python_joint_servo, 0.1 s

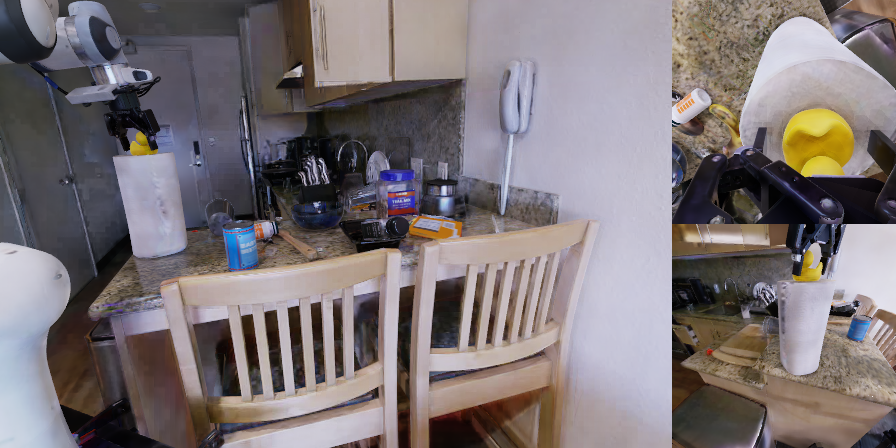R joints 12 4 23 -90 -7 105 29, 539 331 291, 21 2 -98, -10 100 0, 88. Camera -165 -552 330, 88 39 -27, 39 -92 -6
arm.servo_j([0.204, 0.076, 0.398, -1.562, -0.129, 1.830, 0.507])
arm.gripper.move(0.088)

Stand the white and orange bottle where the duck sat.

arm.servo_j([0.207, 0.087, 0.400, -1.532, -0.134, 1.809, 0.510])
